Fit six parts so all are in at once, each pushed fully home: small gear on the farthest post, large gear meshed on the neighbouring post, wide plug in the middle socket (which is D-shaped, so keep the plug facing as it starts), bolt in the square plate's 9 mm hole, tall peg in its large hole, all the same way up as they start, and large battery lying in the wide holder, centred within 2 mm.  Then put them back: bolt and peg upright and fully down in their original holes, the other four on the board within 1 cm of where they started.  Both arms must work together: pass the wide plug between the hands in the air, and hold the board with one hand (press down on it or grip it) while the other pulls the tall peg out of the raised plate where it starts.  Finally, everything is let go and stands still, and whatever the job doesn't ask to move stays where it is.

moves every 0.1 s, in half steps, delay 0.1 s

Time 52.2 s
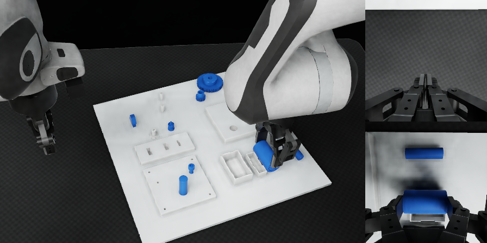C546 R544668388500600500537500407054e556515320 L442652377501600500536500407001e438508294

R498500498
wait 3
R500488498
R500478498
R486456493496500500490
R475432488494500498490
R459418483492500497490
R447410480490498497490
R441426480490498497490
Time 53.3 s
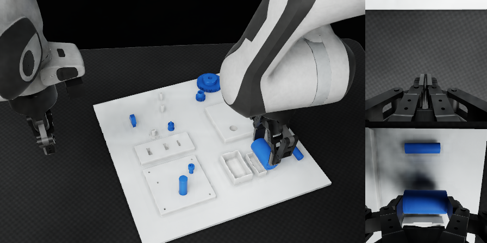C546 R541664387501600497537497407054e555514317 L442652377501600500536500407001e438508294

R445446480490498497490
R453470485490500497490
R461486487492500497490
R474490494492500497490
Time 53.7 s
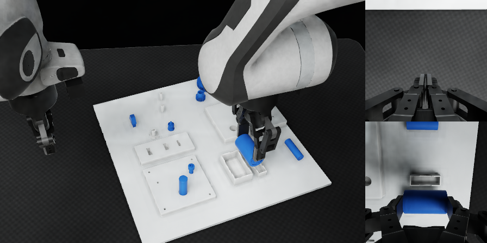C546 R533658383503600494538493408054e554511311 L442652377501600500536500407001e438508294

R480496499494500498490
R484498501494500498490
R486500503494500500490
R488506505494500500490
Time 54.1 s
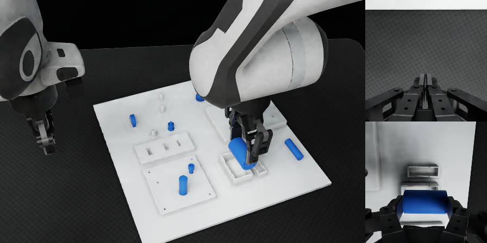C546 R530658381503600492538492408054e553511311 L442652377501600500536500407001e438508294

R487510507
R489510507
R491512511
R491512513
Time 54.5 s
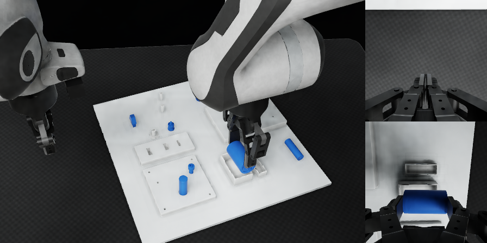C546 R529659380504600491538490408054e553512312 L442652377501600500536500407001e438508294

R491508513
R491506515
R491502515
R493500518
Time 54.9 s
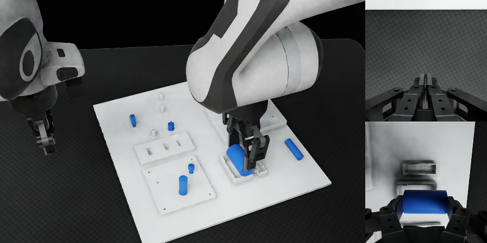C546 R529661380504599490537489408054e552513313 L442652377501600500536500407001e438508294

R493498518
R493498518
R493498514
R495500510
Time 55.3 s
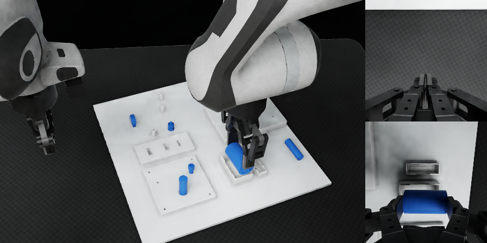C546 R528661381504599490538490408054e552513314 L442652377501600500536500407001e438508294

hold
hold
R506500496
R506498496
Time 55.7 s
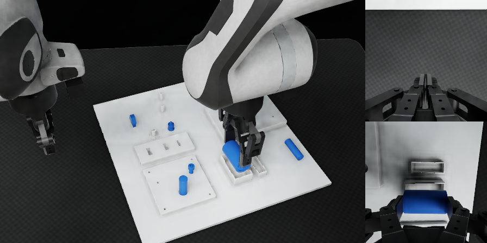C546 R527661382503599491538490408054e552513315 L442652377501600500536500407001e438508294

R504496496
R502496496
R500496496
R500496498
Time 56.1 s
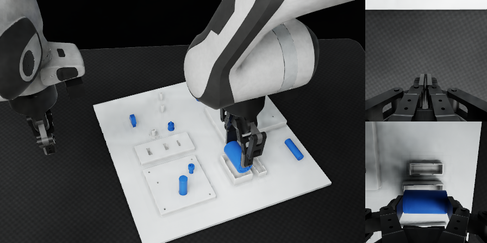C546 R528661382504599490537489408054e552513315 L442652377501600500536500407001e438508294

R500496498
R500496500
R500496500
R500500500
R500506500
R500512500
R500516500
R500520502
R500526502
R500526504
R497526508
R497522514
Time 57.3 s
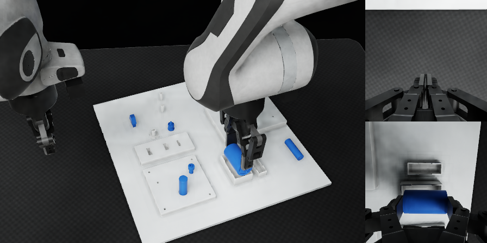C546 R528662381504599489538488408054e552514316 L442652377501600500536500407001e438508294

R495520518
R495522516508502503490
R497526512514502505490
R499528508518502507490
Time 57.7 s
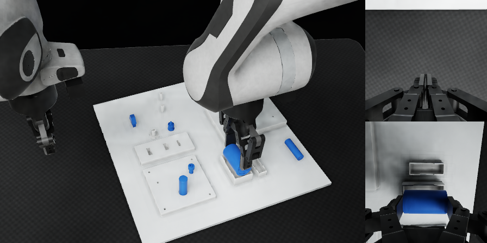C546 R528663382504599490538489408054e552514317 L442652377501600500536500407001e438508294

R504530498521502508490
R504524498518502505490
R504518500512502505490
R502514502506502502490
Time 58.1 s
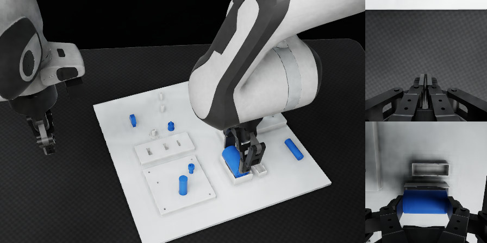C546 R528666382501600497538497408054e552515318 L442652377501600500536500407001e438508294

R502510502
R500510502
R500510502
R502510502
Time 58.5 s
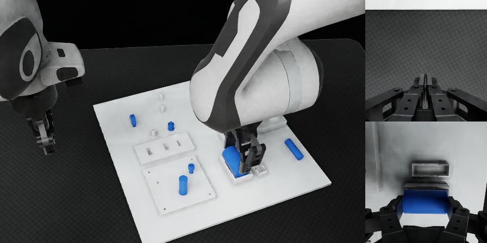C546 R528666383500600498538498407054e552515318 L442652377501600500536500407001e438508294

R502510502
R500508502
R500504502
hold
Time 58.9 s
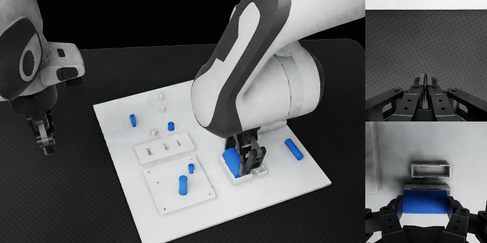C546 R528667383500600499537499407054e552515319 L442652377501600500536500407001e438508294

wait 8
R500498498
R500502496
hold
hold
hold
hold
hold
hold
R500502496500500500514
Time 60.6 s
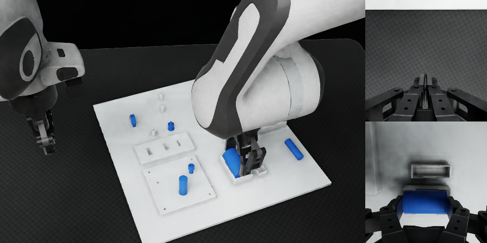C546 R528668383500600499537499407054e551515319 L442652377501600500536500407001e438508294

R500502496500500500514
R500502496500500500514
R500502498500500500511
R502502498
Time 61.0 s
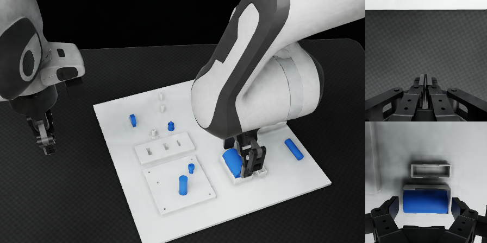C546 R528668382500600499537499407068e551515319 L442652377501600500536500407001e438508294

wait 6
R500482500
R500462500
R500444500
R500428500
R492438521500500500463
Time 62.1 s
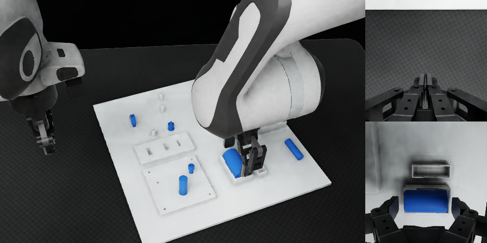C546 R528666383500600500537500407068e552515318 L442652377501600500536500407001e438508294

R483454547498500500463
R475474566498500500464
R468490582496500500479
R465504590496500500495
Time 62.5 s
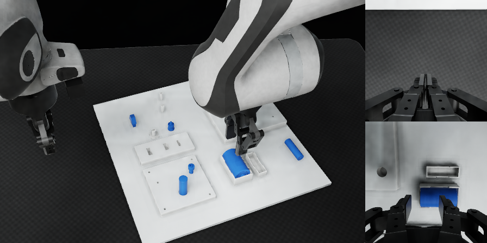C546 R527660389500600502537502407034e552513315 L442652377501600500536500407001e438508294

R463516594494498500500
R463522596494498500500
R463522598494498498500
R465520598494498498500
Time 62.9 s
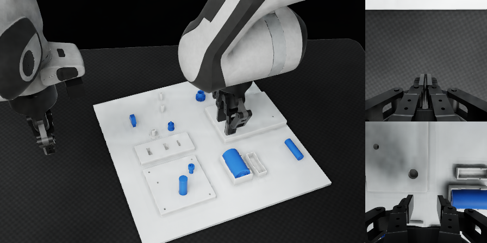C546 R522660401499600502537502407032e551517323 L442652377501600500536500407001e438508294

R465516598494498498500
R467514596494500498500
R469512596
R472510586
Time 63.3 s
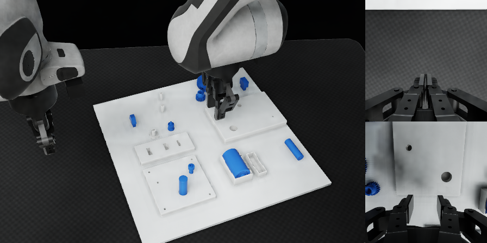C546 R518662414499600501537502407032e548524332 L442652377501600500536500407001e438508294

R474510580
R480506557
R483504547
R485502541
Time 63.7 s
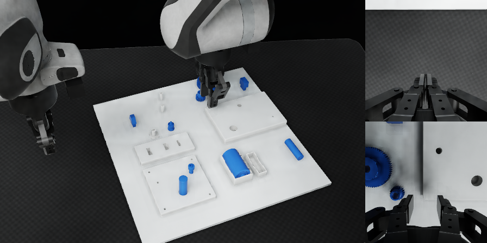C546 R515664424499600501537501407032e547529338 L442652377501600500536500407001e438508294

R488498533
R488496533
R488496531
R490496527
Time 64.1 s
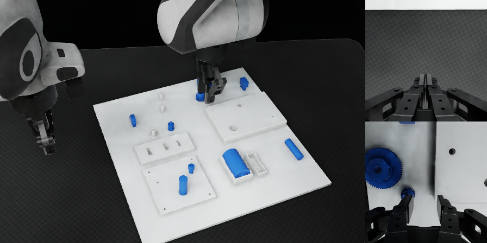C546 R514665428499600501537501407032e546532340 L442652377501600500536500407001e438508294

R490496527
R490496525
R490496523
R490496523
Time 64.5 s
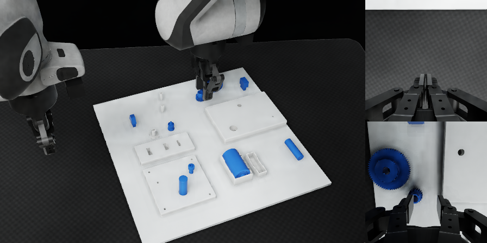C546 R513665431499600501537501407032e545534342 L442652377501600500536500407001e438508294

R490496523
R493494520
R495494516
R495494510
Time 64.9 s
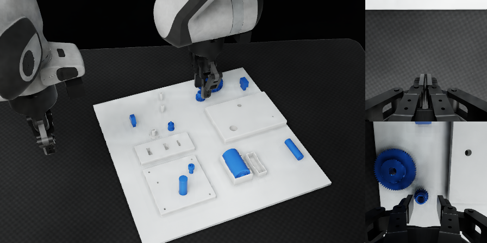C546 R512666433499600501537501407032e545535343 L442652377501600500536500407001e438508294

R495492508
R496492506
R495492508
R498494506
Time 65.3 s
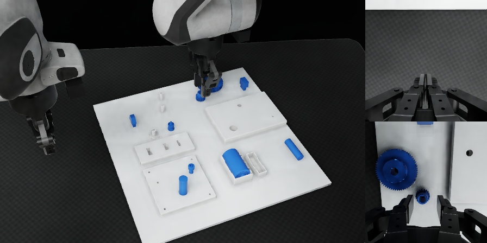C546 R512665434500600500537500407032e545536343 L442652377501600500536500407001e438508294

hold
hold
hold
hold
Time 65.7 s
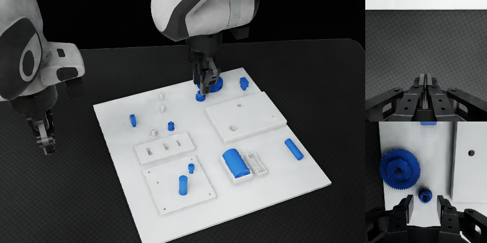C546 R511665434500600499537499407032e545536344 L442652377501600500536500407001e438508294

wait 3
R498506500
R498512500
R498514500
R498518500
R498520502
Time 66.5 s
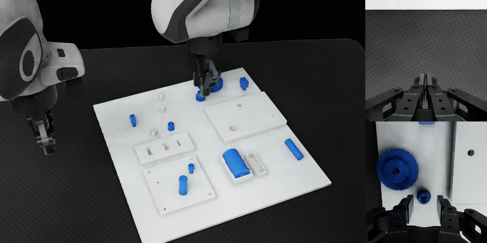C546 R512666434501600499537498407032e544537344 L442652377501600500536500407001e438508294

R496520504
R496520506
R495514508
R497510510
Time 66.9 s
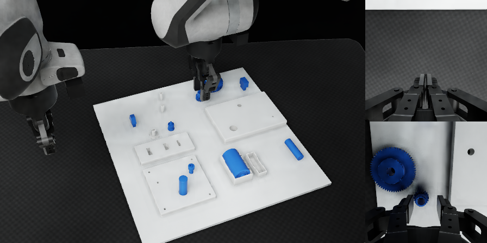C546 R512668433501600498537497407032e544538345 L442652377501600500536500407001e438508294

R497504510
R497502510
R497502508
R497502508
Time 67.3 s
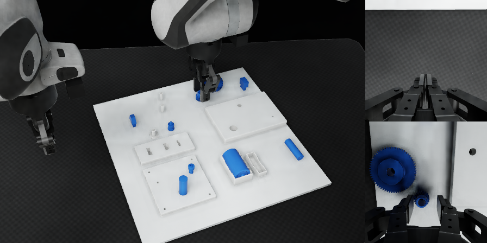C546 R512669433501600498537498407032e544538345 L442652377501600500536500407001e438508294

R498504506
R498504504
hold
hold
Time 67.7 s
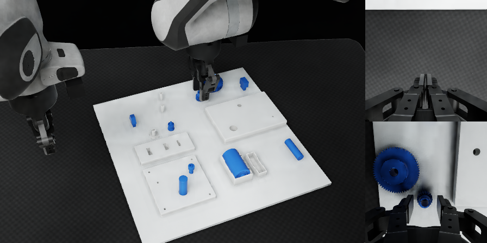C546 R511669434500600499537499407032e544539345 L442652377501600500536500407001e438508294

hold
hold
hold
R502498500500498500468
R500498500500498500468
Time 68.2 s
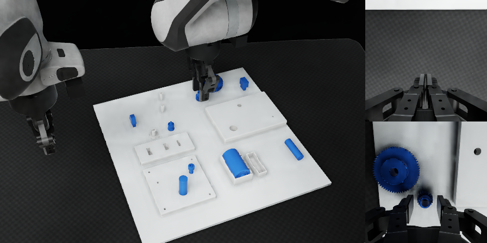C546 R511670434500600499537499407032e544539346 L442652377501600500536500407001e438508294

R500498500500498500469
R500498498500500500484
R500500498500500500485
R500500498500500500485
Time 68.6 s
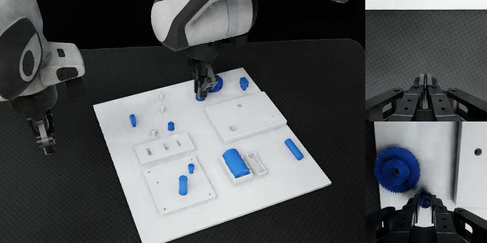C546 R511669434500600500537500407015e544539345 L442652377501600500536500407001e438508294

R500500498500500500485
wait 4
R502488498
R502478498
R476470496504500502490
R450464494506500502490
R428460491508500505490
R419458488508500505490
R425462486506500504490
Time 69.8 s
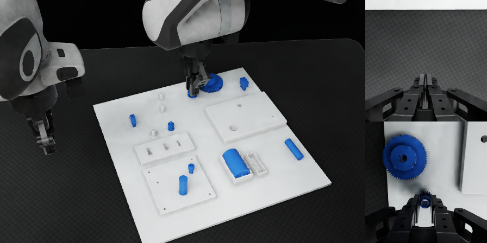C546 R506667435500600502538502407015e542538345 L442652377501600500536500407001e438508294

R437464489506500504490
R462472493
R470476496
R474476496502502502490
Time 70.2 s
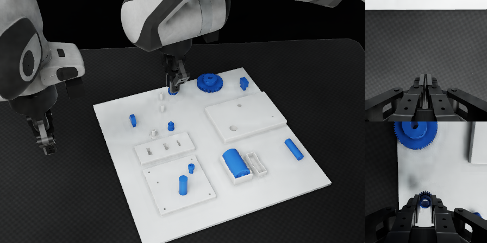C546 R495664433498600505539506408015e539537342 L442652377501600500536500407001e438508294

R480478497
R476478496
R476480494502502502490
R480482495
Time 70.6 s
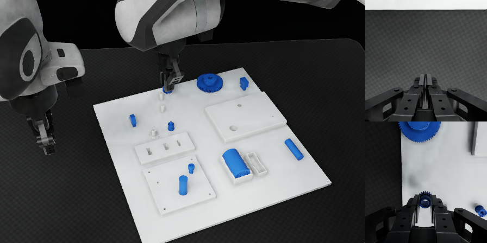C546 R492663433497600506538507408015e538537342 L442652377501600500536500407001e438508294

R482488495
R486494497
R490496497
R494500500
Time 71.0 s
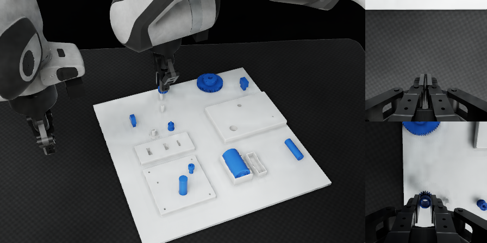C546 R490663433497600507538507408015e537537342 L442652377501600500536500407001e438508294

R496506500
R496506500
R496506500
R496504500
R496504500
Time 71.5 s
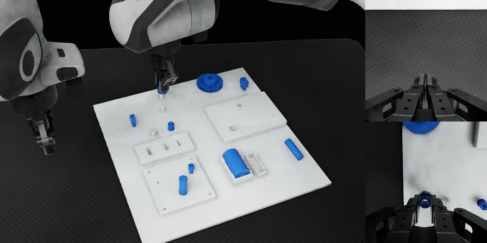C546 R489663433497600507538507408015e537537342 L442652377501600500536500407001e438508294

R496502500
hold
hold
hold
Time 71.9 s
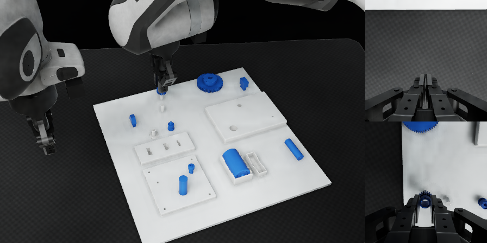C546 R489663432497600507538508408015e537537342 L442652377501600500536500407001e438508294

hold
hold
hold
hold
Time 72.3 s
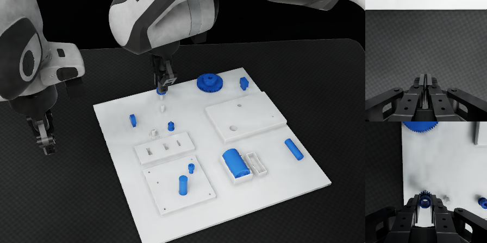C546 R489663433497600507538508408015e537537342 L442652377501600500536500407001e438508294

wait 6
R500502502502500500490
R500504502
R502508502
R502510500
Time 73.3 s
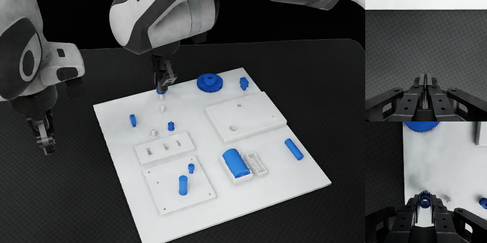C546 R489663433496600507538508408015e537537342 L442652377501600500536500407001e438508294

R502510498
R502510500
R502508500
R502506502
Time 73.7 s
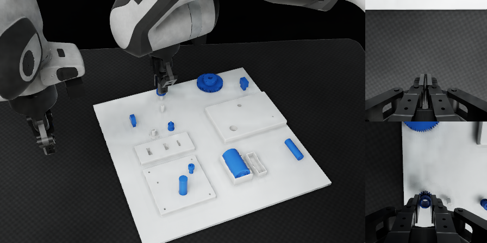C546 R489665433496600507538508408015e537538343 L442652377501600500536500407001e438508294

R500504504
R500502506
R499504508
R499504508
R499508508
R500510506
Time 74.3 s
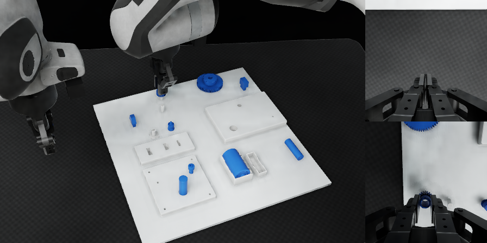C546 R489665433496600507538508408015e537538343 L442652377501600500536500407001e438508294

R500508506
R500506506
R500504504
R500502504
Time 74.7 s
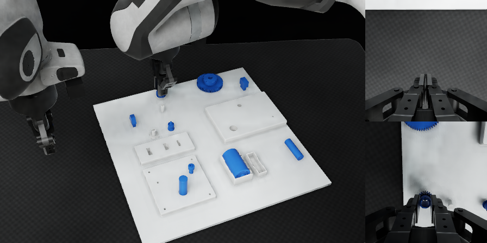C546 R489666433496600507538508408015e537539343 L442652377501600500536500407001e438508294

R500502504
R500500504
hold
hold
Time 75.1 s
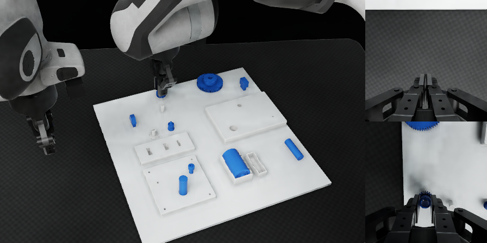C546 R488666433496600507538508408015e536540344 L442652377501600500536500407001e438508294

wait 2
R500506502496500498490
R500514502492500495490
R500520502486500493490
R500526500485500491490
R500520500486500493490
R500514500492500495490
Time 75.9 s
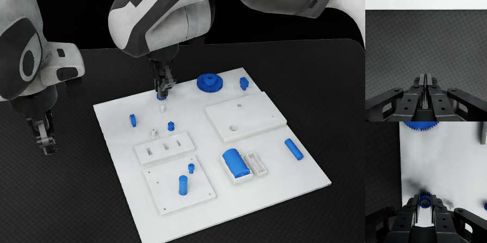C546 R489669434499600503538503407015e536542345 L442652377501600500536500407001e438508294

R500506498
hold
hold
hold
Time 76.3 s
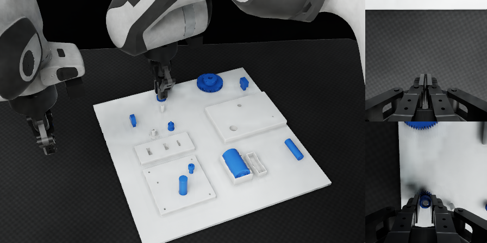C546 R488670434500600501537501407015e535544346 L442652377501600500536500407001e438508294

R500502498498498500514
R500502498498500500514
R500502498498500500514
R500502498498500500508
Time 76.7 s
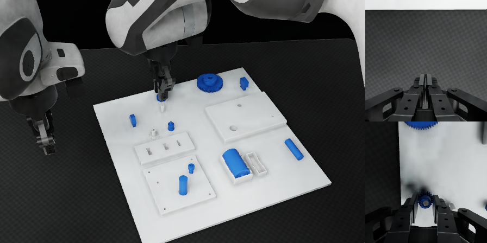C546 R489670434500600501538501407025e535544346 L442652377501600500536500407001e438508294

hold
R500496496
R500494496
R500494496
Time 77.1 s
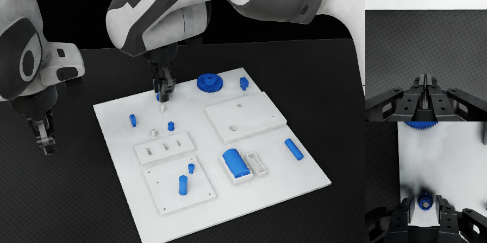C546 R489671434500600500537500407029e535544346 L442652377501600500536500407001e438508294

R500494496
R500494496
R500496496
R500476496
R500458496
R500442496
R500430494
R524450504500498502521
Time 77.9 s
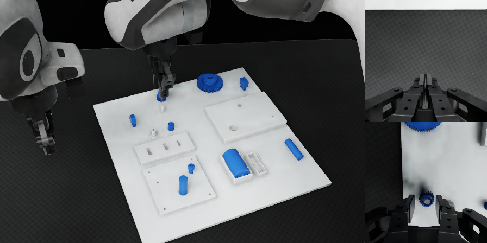C546 R489666435501600500537500407029e535543346 L442652377501600500536500407001e438508294

R547472513498498502521
R571496521498498502521
R586512528498500502508
R586516530
